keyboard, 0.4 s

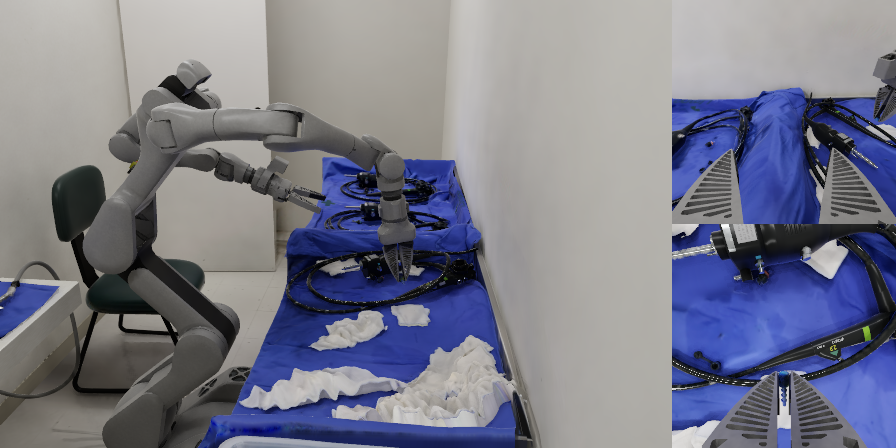R 185 747 1614, 14 99 1, 98 -14 13, 13. L -52 653 1984, 93 36 -10, -11 0 -99, 119. Camera 835, 0 34 94, 100 0 0

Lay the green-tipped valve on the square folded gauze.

R> d27 r4 s35 e5 l4 x5 L> x1
